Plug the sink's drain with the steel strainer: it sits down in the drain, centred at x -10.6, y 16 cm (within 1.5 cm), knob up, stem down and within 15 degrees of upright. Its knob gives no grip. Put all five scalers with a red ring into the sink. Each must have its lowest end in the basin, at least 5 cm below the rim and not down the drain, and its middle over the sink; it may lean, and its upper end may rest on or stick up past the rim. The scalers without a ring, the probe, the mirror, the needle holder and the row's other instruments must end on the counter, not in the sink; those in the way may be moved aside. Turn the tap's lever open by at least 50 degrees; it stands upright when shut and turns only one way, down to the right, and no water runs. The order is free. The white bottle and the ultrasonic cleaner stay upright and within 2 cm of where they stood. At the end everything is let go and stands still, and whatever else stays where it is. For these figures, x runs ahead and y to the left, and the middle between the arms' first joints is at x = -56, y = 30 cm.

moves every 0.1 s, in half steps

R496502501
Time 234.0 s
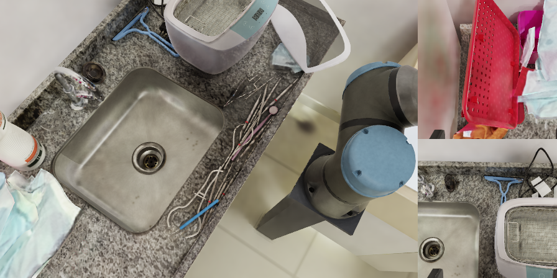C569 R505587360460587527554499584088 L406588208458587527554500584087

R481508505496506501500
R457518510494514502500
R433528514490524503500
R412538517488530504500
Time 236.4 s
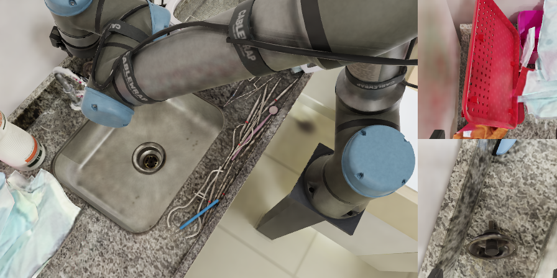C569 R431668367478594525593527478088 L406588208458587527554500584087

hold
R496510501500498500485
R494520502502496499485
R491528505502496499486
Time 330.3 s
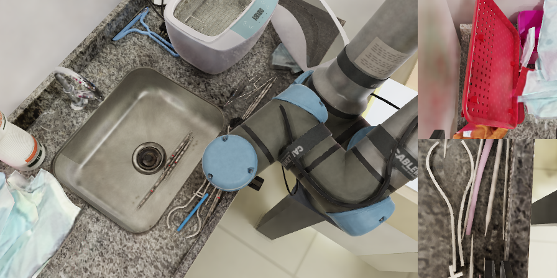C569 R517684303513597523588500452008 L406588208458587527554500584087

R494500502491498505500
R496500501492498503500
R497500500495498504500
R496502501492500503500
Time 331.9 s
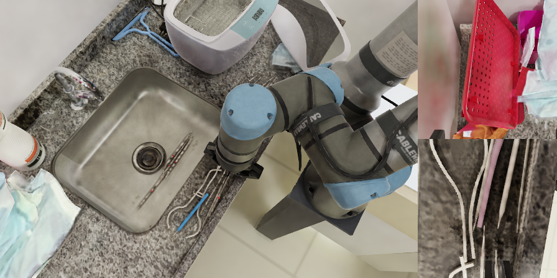C569 R515684304500600500589500455008 L406588208458587527554500584087

hold
R501506502
R504514505500498500500
R505522509
R506522511
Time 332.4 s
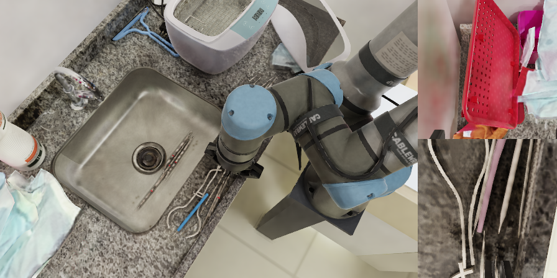C569 R515687305500600500589500455008 L406588208458587527554500584087

R503518508
R502514503
R501510502
R501508502
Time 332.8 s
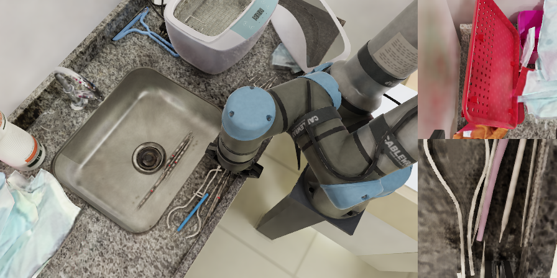C569 R515689305500600500589500455008 L406588208458587527554500584087

R502504503
R502504503
R502502503
hold
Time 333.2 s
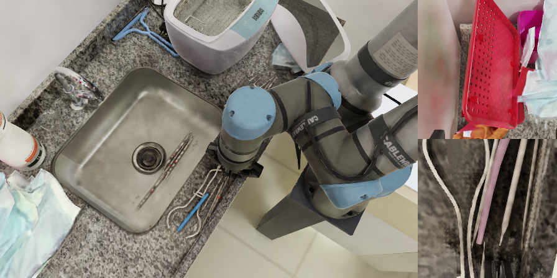C569 R516690306500600500589500455008 L406588208458587527554500584087

R501502502500500500492
R501502502500500500492
R500502500500500500493
hold
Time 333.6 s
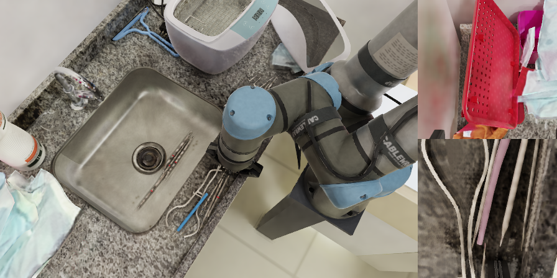C569 R516690306500600500589500455004 L406588208458587527554500584087

hold
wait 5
R503498500
R503494500
R502486499
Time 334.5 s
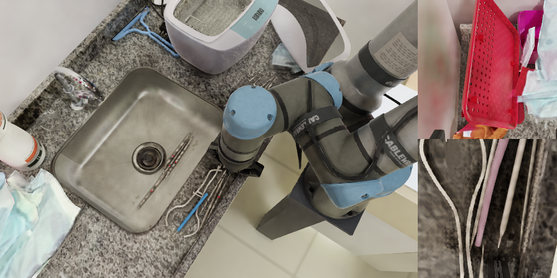C569 R516689306500600500589500455004 L406588208458587527554500584087

R497478500
R496470498
R497468500
R499470498
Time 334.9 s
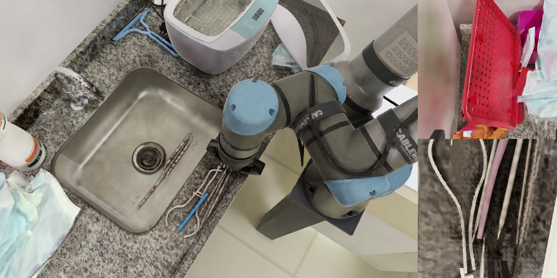C569 R516685306500600500589500455004 L406588208458587527554500584087

R499474498
R499484498
R496492498
hold
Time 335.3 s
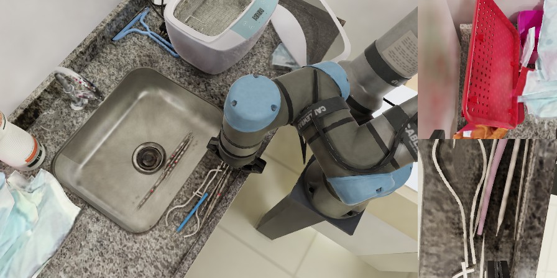C569 R516682306500600500589500455004 L406588208458587527554500584087

hold
hold
hold
R489494499
R466486499500502500497
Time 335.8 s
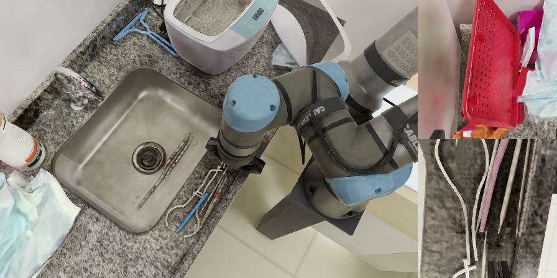C569 R515681306500600500589500455004 L406588208458587527554500584087

R430478498500506500497
R399478500500510500497
R375486505500512500497
R366498513500512500497
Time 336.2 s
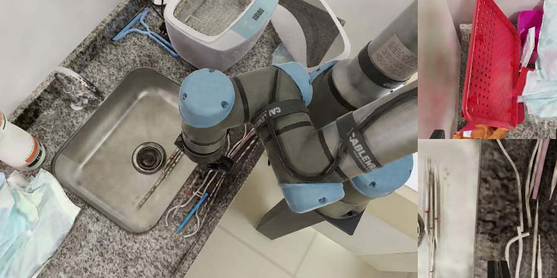C569 R496678306500600500587500450004 L406588208458587527554500584087

R370512522500512500497
R393520522500510500497
R431518518500506500497
R469508509
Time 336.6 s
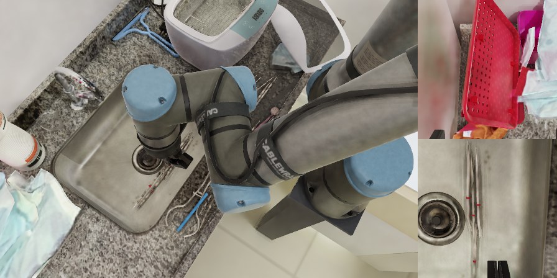C569 R479681309500600500584500446004 L406588208458587527554500584087

R492502503
hold
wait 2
R493516501
R476554501
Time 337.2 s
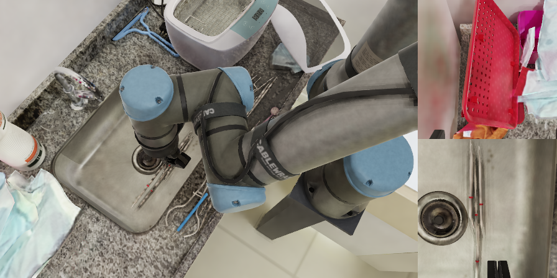C569 R477683309500600500584500446004 L406588208458587527554500584087

R457606503
R452648507
R462662509
R479648512
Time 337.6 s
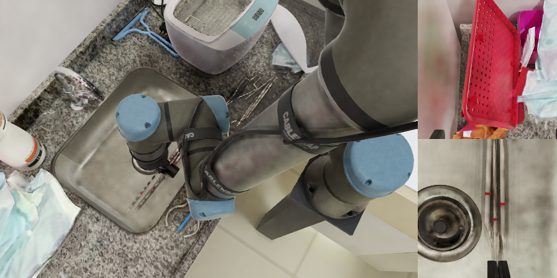C569 R469708311500600500584500446004 L406588208458587527554500584087

R493604511
R498548507
R500512503
hold
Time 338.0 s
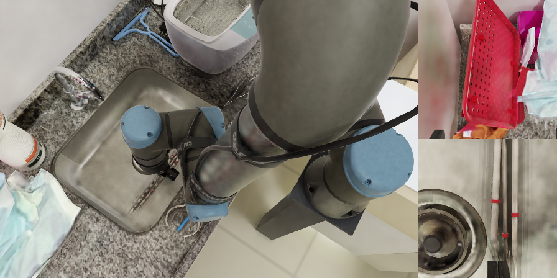C569 R469717312500600500584500446004 L406588208458587527554500584087

hold
hold
R503498500500500500540
R503496500500500500540
R500496500500500500540
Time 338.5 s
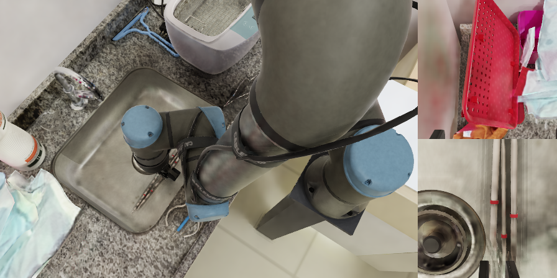C569 R469717312500600500584500446023 L406588208458587527554500584087

R499498498500500500540
R497500500500500500540
R500500500500500500540
R500500500500500500532
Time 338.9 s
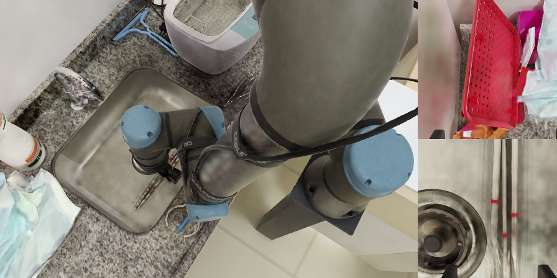C569 R469717312500600500584500446068 L406588208458587527554500584087

R500500500500500500520
R500500500500500500507
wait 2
R497494500
R488478497
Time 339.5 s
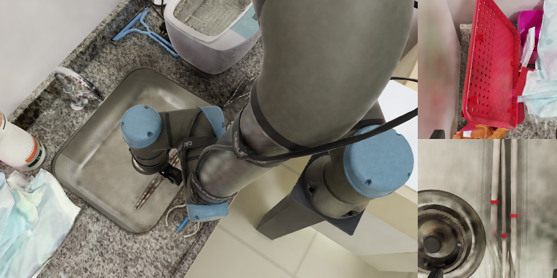C569 R469716312500600500584500446088 L406588208458587527554500584087

R474452495
R462424494
R459400493
R459376493
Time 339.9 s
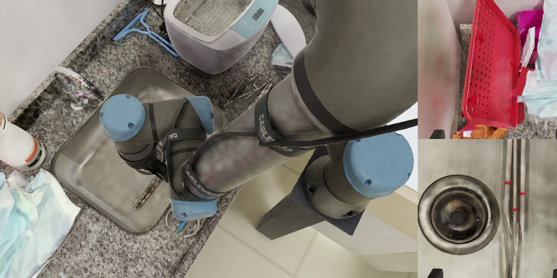C569 R463702311500600500584500446088 L406588208458587527554500584087

R465356494
R476340496
R490330497
R506324501
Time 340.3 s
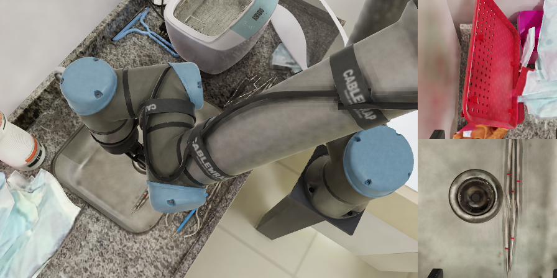C569 R459674310500600500584500446088 L406588208458587527554500584087

R518326504
R532338506
R538354506
R541378507
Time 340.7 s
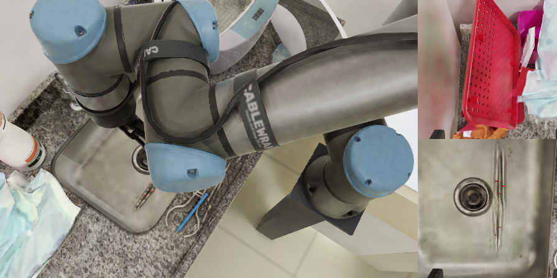C569 R464648311500600500584500446088 L406588208458587527554500584087

R535408506
R525444503
R511474501
R503492500
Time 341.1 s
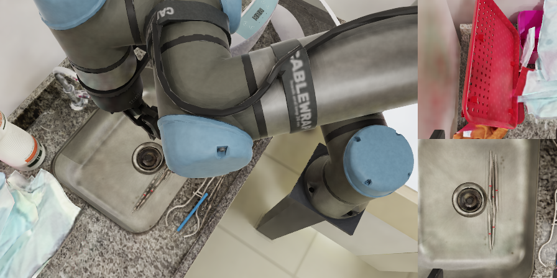C569 R469636312500600500584500446088 L406588208458587527554500584087

hold
hold
hold
hold
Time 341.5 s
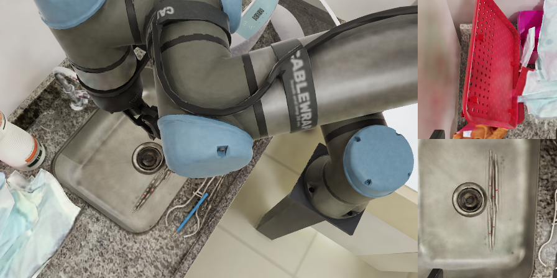C569 R469635312500600500584500446088 L406588208458587527554500584087

hold
hold
hold
hold
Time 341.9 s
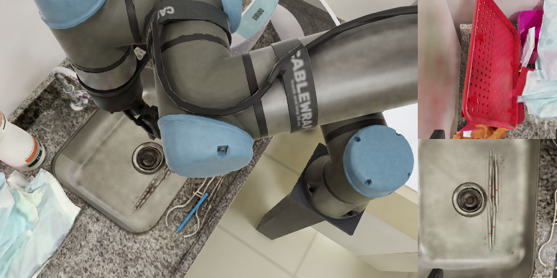C569 R469635312500600500584500446088 L406588208458587527554500584087

hold
hold
hold
hold
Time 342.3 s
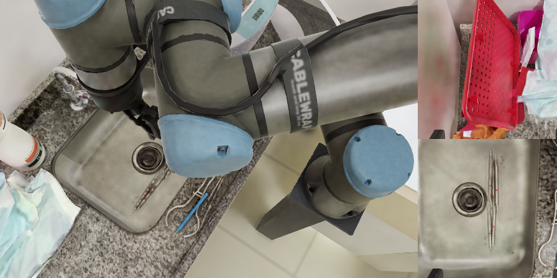C569 R469635312500600500584500446088 L406588208458587527554500584087

done
